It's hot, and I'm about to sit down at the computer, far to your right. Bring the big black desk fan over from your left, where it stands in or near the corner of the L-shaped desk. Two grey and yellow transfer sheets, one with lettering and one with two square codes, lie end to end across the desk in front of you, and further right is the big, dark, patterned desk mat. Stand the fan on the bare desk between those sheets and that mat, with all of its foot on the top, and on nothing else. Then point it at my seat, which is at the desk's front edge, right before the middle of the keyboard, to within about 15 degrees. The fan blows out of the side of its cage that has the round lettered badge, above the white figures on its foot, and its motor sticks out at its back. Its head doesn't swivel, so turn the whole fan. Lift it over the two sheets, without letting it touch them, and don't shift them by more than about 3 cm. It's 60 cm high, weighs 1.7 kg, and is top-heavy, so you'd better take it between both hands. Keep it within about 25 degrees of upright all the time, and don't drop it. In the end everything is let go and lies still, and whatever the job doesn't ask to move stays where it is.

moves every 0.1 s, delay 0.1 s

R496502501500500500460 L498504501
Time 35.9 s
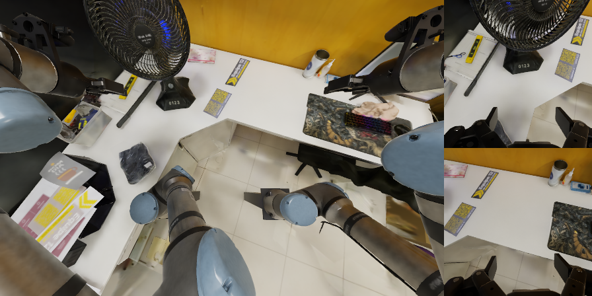C571 R594582330501586551600501496088 L409586330500587549600500499087

R491504502501499500460 L497508503501501499500
R475511507502498501460 L490522509502503498500
R460517511504496502490 L485534515503506496500
R438526518506494503460 L476552526504509494500
R420533523508493503460 L469565534506512492500
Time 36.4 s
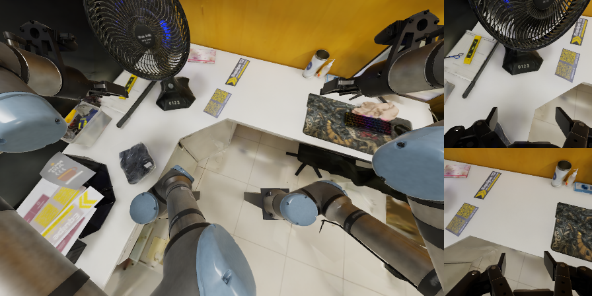C571 R588584331500585552600501498055 L407590332503587550600499497087

R407539527509491504460 L464574544507514490500
R398542529510490504460 L461579551508516488500
R393544529511489504460 L460578559509517487500
R390545530511489505472 L460576565509518487500
R389546530512489505487 L462571573510519486500
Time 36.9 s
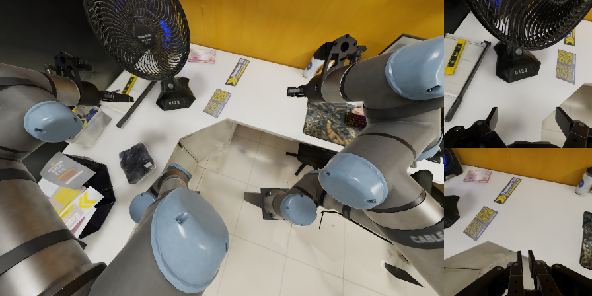C571 R561595339491580560600505508011 L396611346520582554598489481087

R388546531512488505493 L464567578510520486500
R388545531513488505500 L467559586511521485500
R388545531513487505500 L470553591511522484500
R389544532514487506500 L474545597511523484500
R389544532514486506500 L478538601512524483500
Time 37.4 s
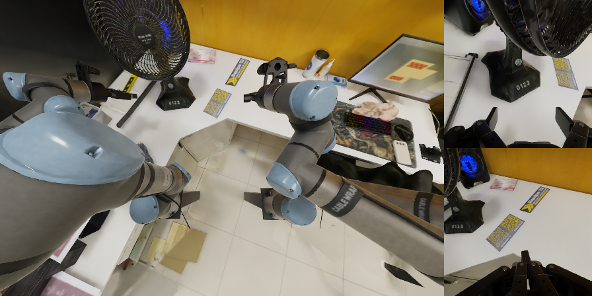C571 R527609349479571568597508521001 L386630370543571555589477459087

R389543533515486506500 L485529605512525482500
R389542534515485506500 L492522607513525482500
R389541535516484506500 L501513605513526481500
R389540537517483507500 L508507602513525481500
R389538538519482508500 L517500592512524482500
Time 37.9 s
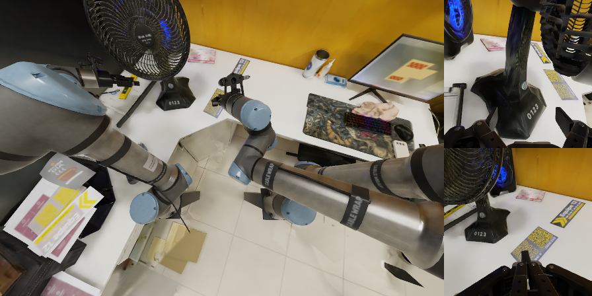C571 R493621360464558573592510537001 L381638401569554548569469435087

R389537539520481508500 L523495584512523483500
R390535541522479509500 L529492571511521484500
R391532542524477509500 L533489562510520485500
R401526541524477510500 L533489549509517487500
R412521540524477510500 L532490539507515489500
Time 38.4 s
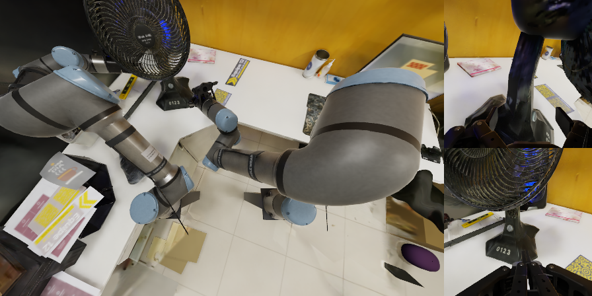C571 R459632372444538574582508557001 L387637425587535534546468417087

R434514532520481508500 L526492527505511492500
R453509524516485506500 L520494518504508494500
R472505515511490504500 L513497510503505497500
R484503509507494502500 L508498506502503498500
R492502505504497501500 L504500503
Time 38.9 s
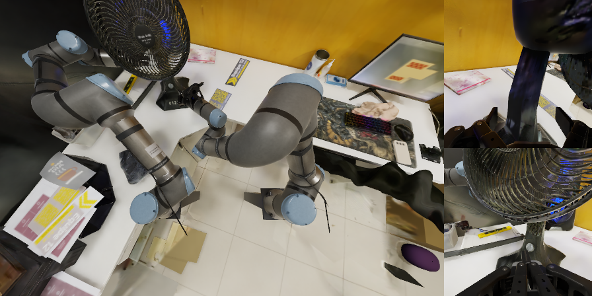C571 R440636381429520567569501572001 L394634433593526526533470411087

R496501503 L502500502
R498501501
hold
hold
hold
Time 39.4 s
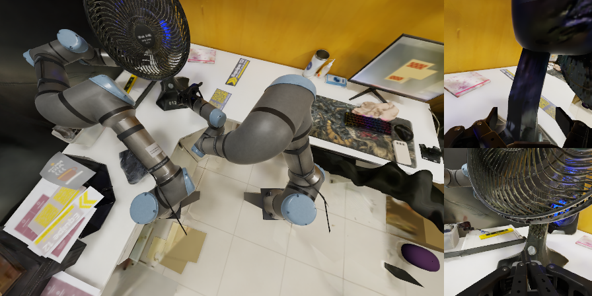C571 R439636381427518567568500574001 L395634434593526525532470410087

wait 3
R499500501 L501501500
R497500503 L503502501
R492500507 L509504504500503500500
R486500512 L515506506499505500500
R479500518 L523508508500507500500
R473499523 L530510508500509500500
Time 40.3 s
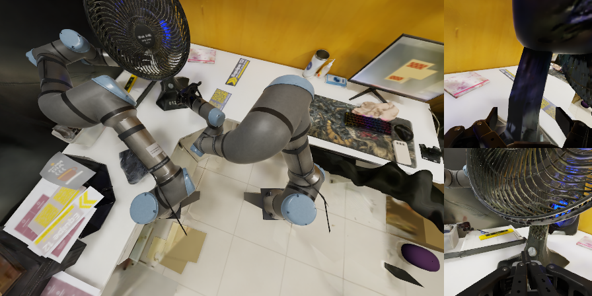C571 R437636383427517567568500574001 L397635435594526523531470410087

R469498527 L536511508500507500500
R467497529 L539512508500505500500
R469496528 L537511507500503500500
R472495525 L534510506
R478495519 L527506504
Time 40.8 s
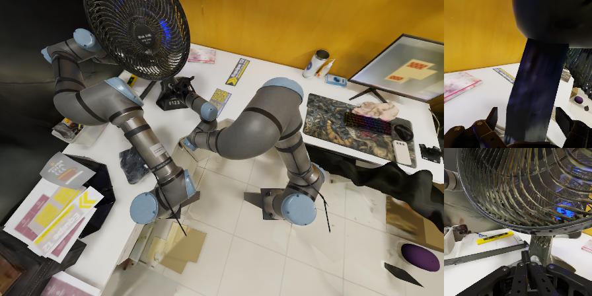C571 R428635390427517567568500574001 L407639437595525517525470408087

R484496514 L520503503
R490495509 L513501502500500500460
R495494505 L507499501500500500460
R497494503 L504498500500500500460
R499494502 L502498500
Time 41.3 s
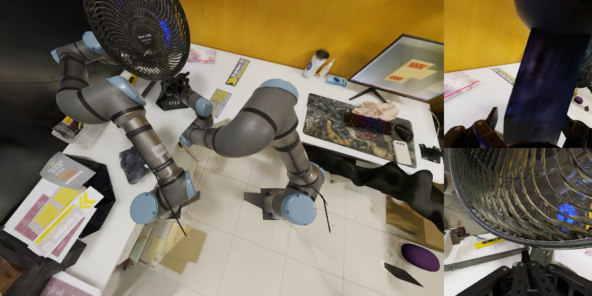C571 R423634394428517567568500574001 L413640438595525517524470408079

R500494501 L501498500500500501460
R500494501 L500498500500500501460
R500495500 L500498500500500500460
R500496500 L500498500500500500460
R500497500
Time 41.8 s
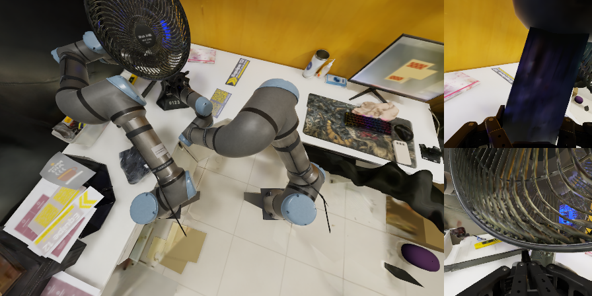C571 R423633395428518567568500574001 L413640438595526517525470408068

R500497500
R500497500
R500498500
hold
hold
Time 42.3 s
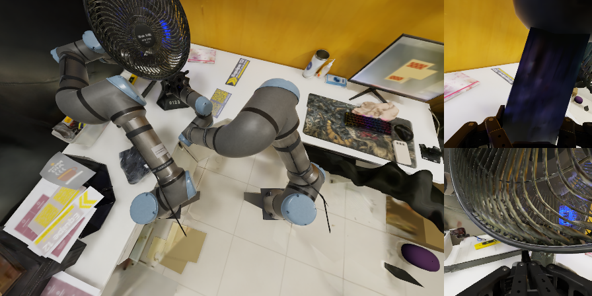C571 R423632395428518567568500574001 L413640438595526517524470408068

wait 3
R500498500 L500498500
R500495500 L500495500
R500484500 L500486500
R500474500 L500476500
R500465500 L500468500
R500460500 L500462500
R500465500 L500467499
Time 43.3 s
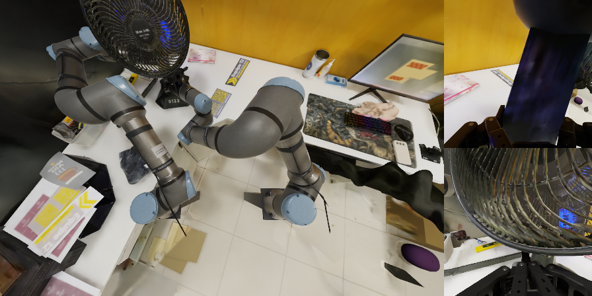C571 R423627395427518567568500574001 L413635439595526517524470408068

R500471500 L500473499
R500481500 L500482499
R500489500 L500488499
R500494500 L500493500
R500497500 L500496500
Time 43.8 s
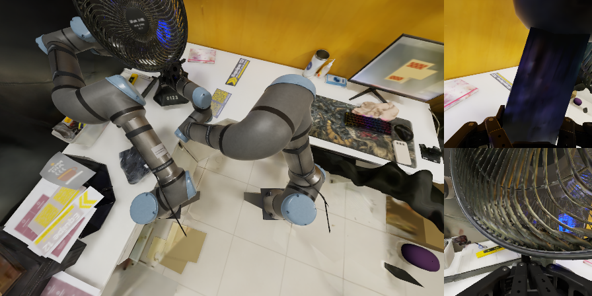C571 R423619395427518567568500574001 L413628438595525517524470408068

L499498500
hold
hold
hold
hold
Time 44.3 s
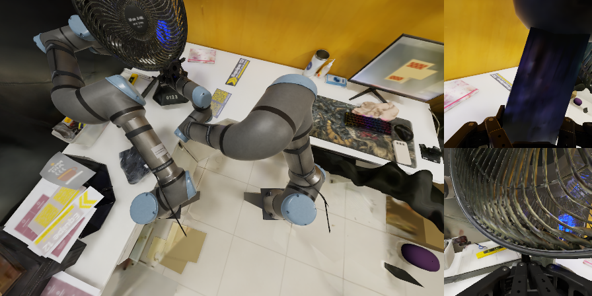C571 R423618395427518567568500574001 L413627438595526517525470408068

hold
R503501500 L503501500
R505501499 L505501499
R513501498 L514501498
R522501497 L522500497
R536500495 L537499495
R548500493 L549499494
R564500491 L564499491
